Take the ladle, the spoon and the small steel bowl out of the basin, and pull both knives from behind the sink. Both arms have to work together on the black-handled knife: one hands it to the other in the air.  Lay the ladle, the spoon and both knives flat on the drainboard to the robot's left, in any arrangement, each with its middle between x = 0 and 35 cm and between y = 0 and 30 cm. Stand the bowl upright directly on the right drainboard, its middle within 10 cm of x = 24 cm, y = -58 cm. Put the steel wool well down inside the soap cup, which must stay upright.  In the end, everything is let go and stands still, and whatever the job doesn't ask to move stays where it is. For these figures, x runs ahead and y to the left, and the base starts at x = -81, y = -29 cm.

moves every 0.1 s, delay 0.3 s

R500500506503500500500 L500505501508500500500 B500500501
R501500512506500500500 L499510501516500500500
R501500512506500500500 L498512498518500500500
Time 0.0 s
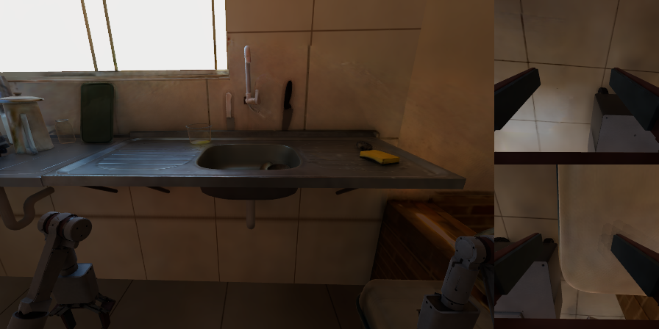C519 R601653335499600498600501499078e613644289 L401649358500600502600500503079e398638301 E500519

R501500512506500499500 L498513498518499500500
R501500513506500499500 L502510497510497498500
R501500512506500500500 L505511487503499499500e597472498
R501494506504500500500 L511501492501499496500e527481496
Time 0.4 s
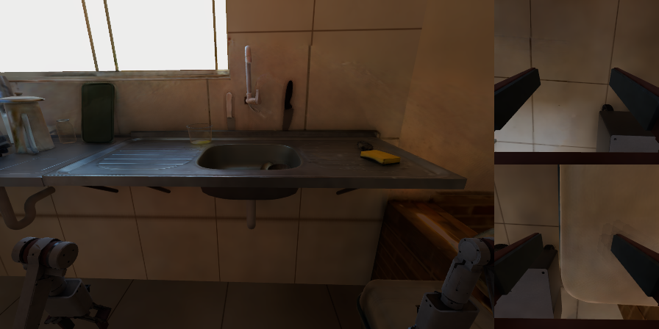C519 R601653340499600505600501499078e613644287 L399651360498596527600501502079e409644291 E500519

R501486499e502486498 L502489496e502484499
R501484499e503484501 L500485499499500499500e500484501
R501490500e502486497 L500491498502500500500e500487496
R501492500 L499493499
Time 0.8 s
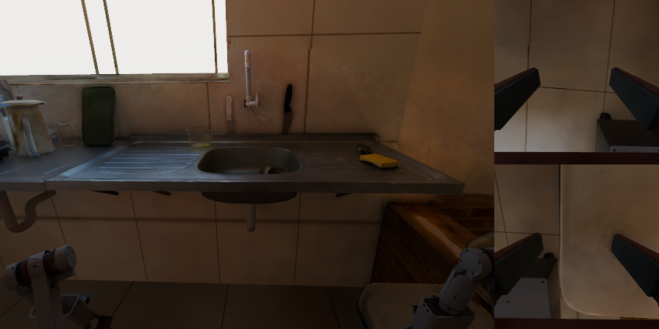C519 R598657346499599513600502498078e609647285 L398657363500594533600499503079e441640290 E500519

R501487498 L499489496
R501485500 L499486499500500499500
R501491500 L500491498502500500500
R501492500e500478483 L500492499503499500500e499481480
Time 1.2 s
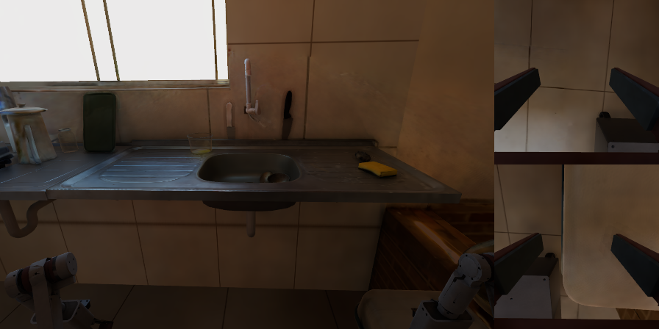C519 R594657346498599513600502500078e606646283 L393658360500594533600499504079e438640285 E500519

R501486499e501472484 L500488496e500476480
R502484499e500471486 L500486497503500500500e500474482
R502484499e499472486 L499486497503500500500e499474481
R501484500e499471486 L499485497503499500500e500474482
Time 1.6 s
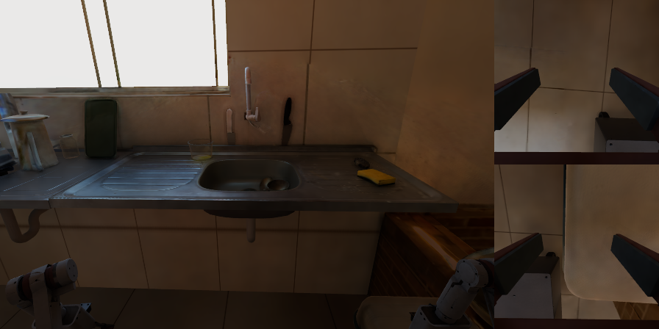C519 R597663344499599513600502497078e608650279 L397664363501594534600499502079e440644285 E500519

R501485499e499471486 L500486498501499500500e500474481
R501491499e498473481 L500492497503500500500e500477474
R501490499e498472482 L499491497503500500500e500476475
R501486499e499471485 L500488496503500500500e500474478
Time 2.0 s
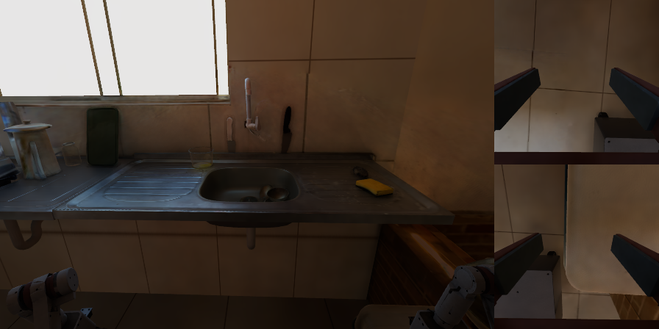C519 R603670345498599513600502499078e615655277 L402671360500593536600499504079e447649278 E500519

R501484500e499470487 L500485497503499500500e499473479
R502485499e498470486 L500486496503499500500e500473479
R502485499e498470487 L499486497504500500500e500473479
R501484499e498470487 L499485497504500500500e500472479
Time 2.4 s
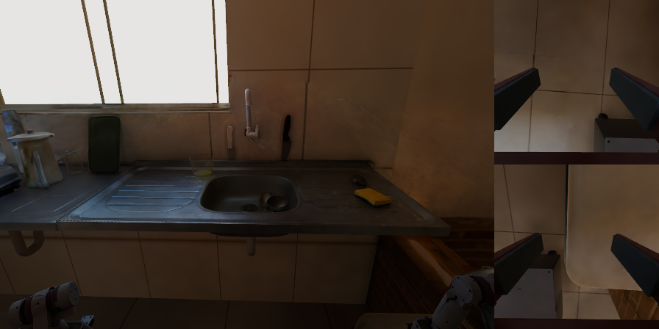C519 R600668346498599513600502500078e613649273 L399669359499592538600499504079e445644272 E500519

R501484500e498469488 L499485496504499500500e499472479
R501485500e499469488 L500486496504499500500e499472477
R501485499e499469488 L500486497503500499500e499472477
R501490499e498470484 L499491496504500499500e499473470
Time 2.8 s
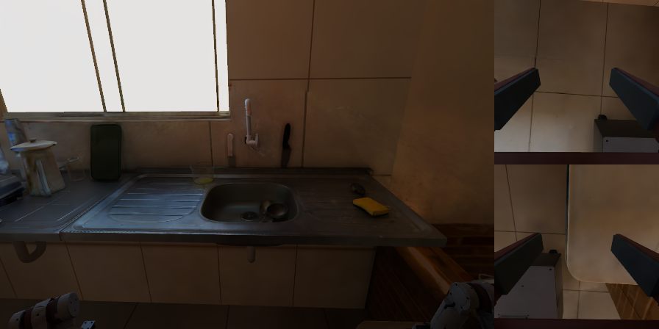C519 R599675344499599513600502498078e610652269 L398675361500591541600499502079e441648269 E500519

R501490500e498470485 L499491496504499500500e500473469
R501486499e498469488 L500488495503499500500e499472472
R501484499e498469489 L499486497504500500500e499471474
R501485499e498469489 L499486497505500500500e500471473
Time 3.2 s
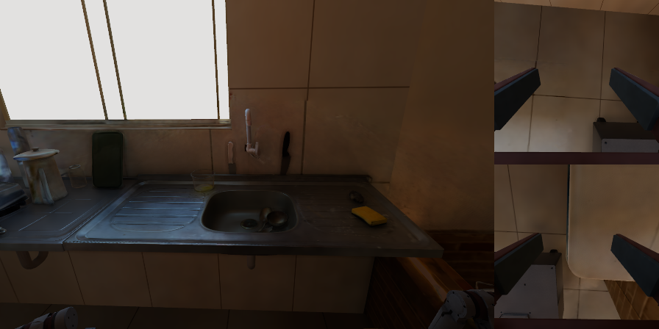C519 R599681345498599513600502499078e610654266 L398682360500589545600498503079e442650261 E500519

R502485499e498469489 L499485496505499500500e499470473
R502484499e498468490 L499485495505499500500e499470472
R501484500e499468490 L499485496505500500500e499470471
R501484500e499468491 L499485496507500500500e500469468
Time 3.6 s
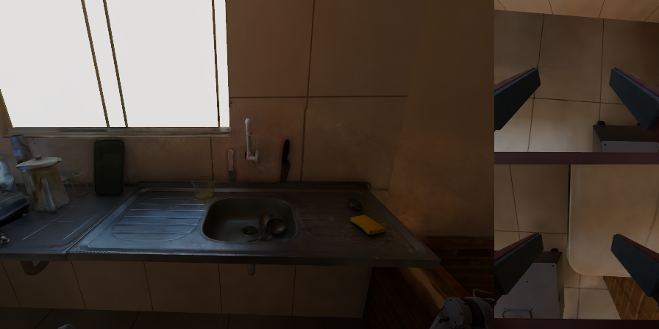C519 R597686346498599513600502498078e609656264 L397687362500587549600498503079e441653257 E500519

R501485499e498468490 L499485495509499500500e500469463
R501484499e498468491 L499485494509499500500e500468461
R501484500e498468491 L500484494509500500500e499467460
R501485500e499470492 L500485492507500500500e497469464
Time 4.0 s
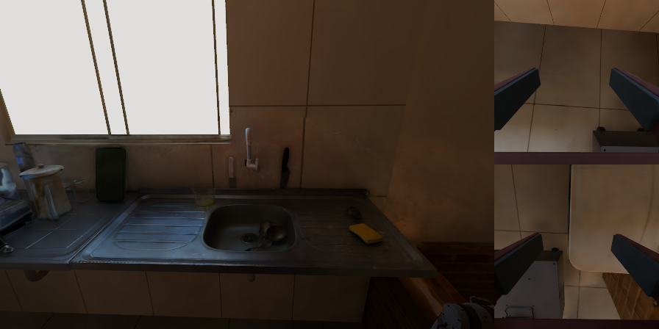C519 R598691348498599513600502499078e609658264 L397692363500583556600498503079e441655249 E500519

R501484499e499472494 L499484492507499500500e495472467
R502484499e499475496 L499485494506500500500e491476470
R502485500 L499486495505500500500e485481474
R501485500 L498487496
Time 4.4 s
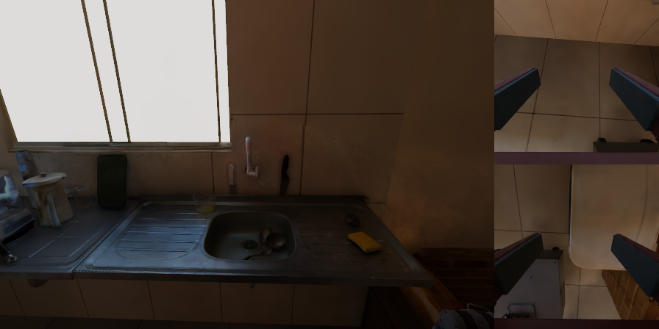C518 R600693352498599513600502499078e611656266 L399693368500576565600497503079e443653242 E500519

R501484500 L498488496
R501484500 L498486499e481489492
R501485500 L498487499e474491489
R502491500 L499494498
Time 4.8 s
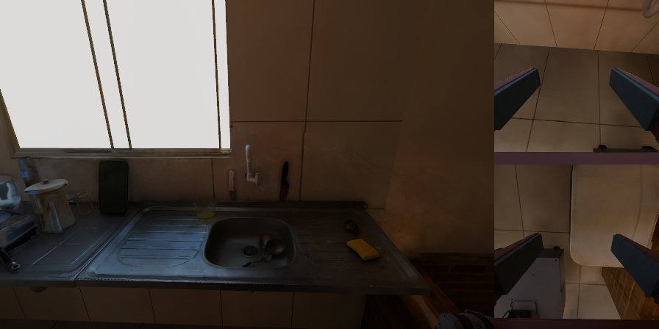C519 R597693348498599513600502499078e608654261 L397693362500572570600497503079e436651229 E500519

R502497500 L498499499
L498501499
L498501499
L497501499
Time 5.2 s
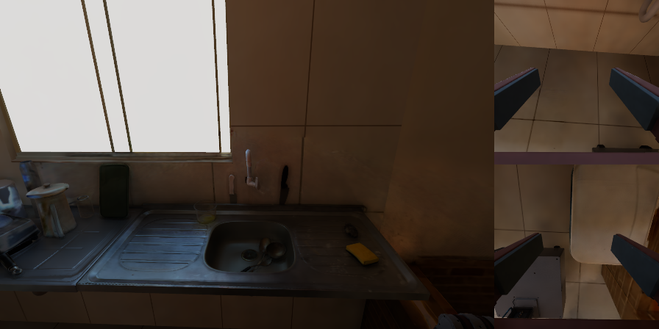C518 R598696347498599513600502499078e609657260 L398696361500572570600497503079e432656225 E500519

L498501499
hold
E500634
E500634
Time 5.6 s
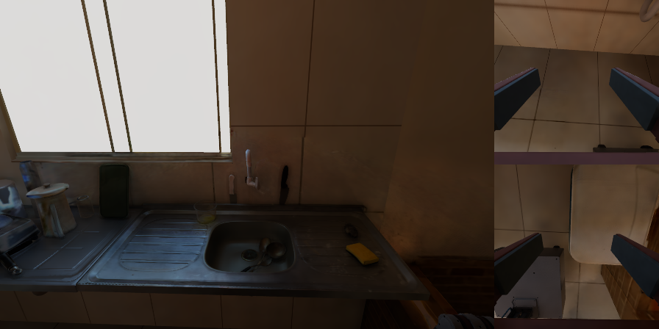C518 R598696347499599513600502499078e609657260 L397696361500572570600498503079e433656225 E500524

E500589
E500524
hold
hold
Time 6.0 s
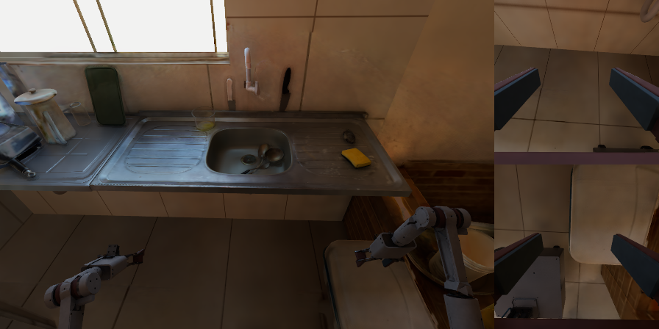C541 R598694344499599513600502499078e609654257 L397694358500572570600498503079e434653223 E500542

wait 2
L506496507500501498500e496501505
L524485523501505494500e487505518
L546469542503510491500e476509535
L564455553502515489500e465509552
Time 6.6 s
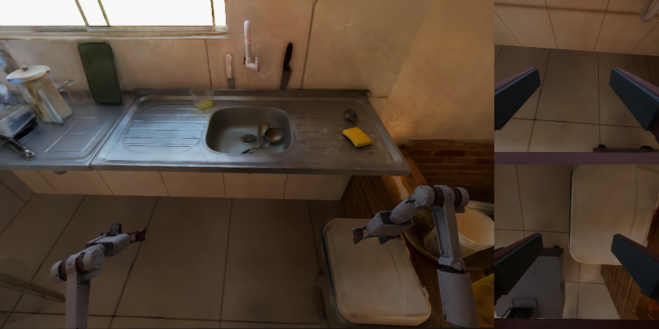C545 R598693344499599513600502499078e609653256 L398693358500572570600497503079e433652224 E500546

L574444551499519489500e456506569
L574438541497522492500e449498580
L565439525494524498500e445486586
L547445508490522505500e443473589
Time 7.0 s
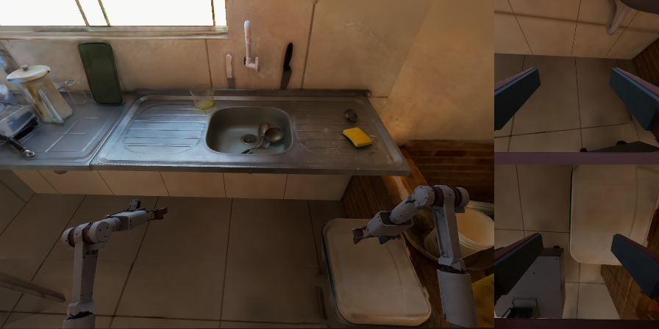C545 R598693344499599513600502499078e609653256 L421679374524570568597481486079e422654241 E500546

L524454496487519512500e443461587
L496462488486515518500e444450579
L474468485487509521500e449445566
L458471486489504523500e454444554
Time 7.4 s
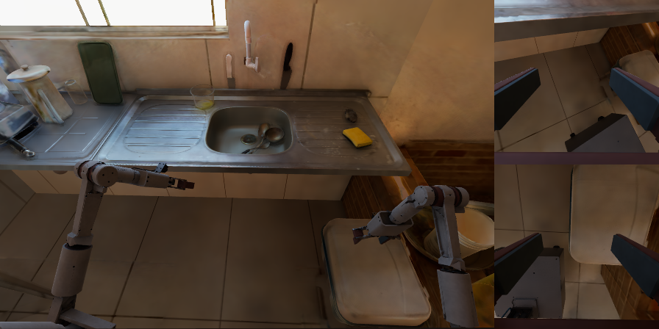C545 R598693344499599513600502499078e609653256 L448654380543580541586476456079e397645280 E500546

L455474488491501520500e464450539
L459478491493500516500e473460527
L475486496497499510500e484476514
L491494500500499504500e494490505
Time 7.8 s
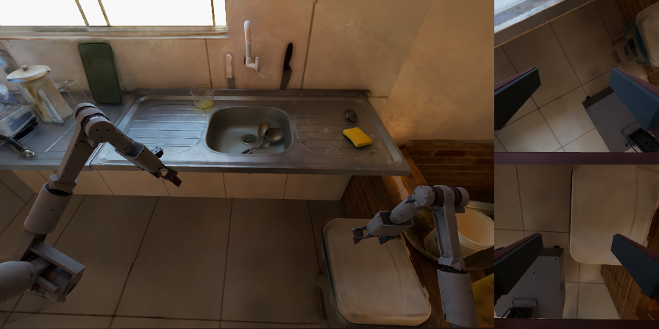C545 R598693344499599513600502499078e609653256 L433644372518596521587495451079e379626303 E500546

L498499500
hold
hold
hold
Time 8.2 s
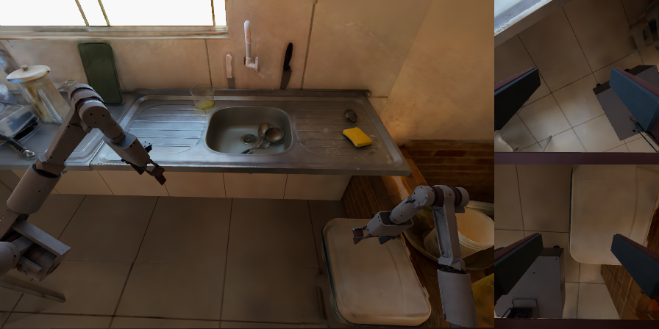C545 R598693344499599513600502499078e609653257 L427640371509598518588501452079e373617309 E500546

R504498505499501499500e501498506
R517493519499503498500e505493522
R532484537498505498500e511486541
R545473549497508497500e516476558
R553460557498510497500e519466567
R556448559498511499500e521456571
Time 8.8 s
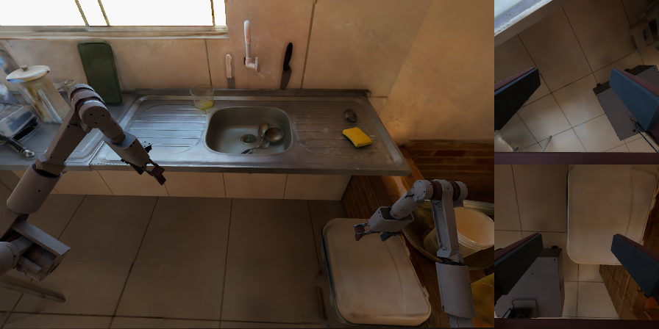C545 R603692349501599511600500497078e611651263 L427640372509598518588501452079e373617309 E500546

R554441553497512501500e522447569
R550435546497512502500e521441562
R543435537498510503500e519440553
R533441527498508504500e517446540
